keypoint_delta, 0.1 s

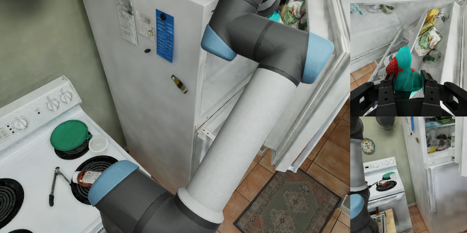R 258 331 627, 47 64 61, 75 -66 11, 36. Camera 1065, 0 78 63, 100 -1 0

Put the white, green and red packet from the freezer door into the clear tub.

R499500497526476504472523497
